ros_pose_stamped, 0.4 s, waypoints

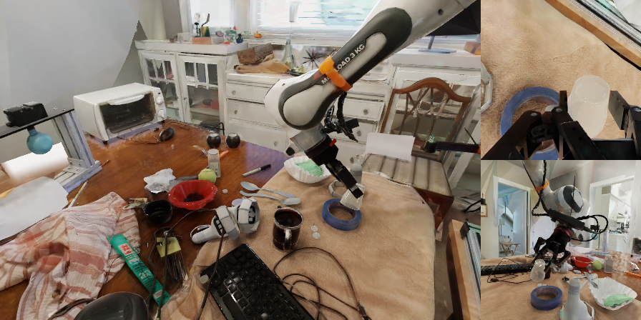R 383 -62 122, -72 -6 -69, -41 84 35, 44. Camera 362 531 528, 46 -72 -51, -85 -53 -1
pose: {position: {x: 0.3833, y: -0.0621, z: 0.1219}, orientation: {x: 0.271, y: -0.879, z: -0.082, w: 0.383}}
gripper: {position: 0.0437}

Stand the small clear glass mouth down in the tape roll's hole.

pose: {position: {x: 0.4062, y: -0.0793, z: 0.0908}, orientation: {x: 0.111, y: -0.860, z: 0.066, w: 0.493}}
gripper: {position: 0.0037}
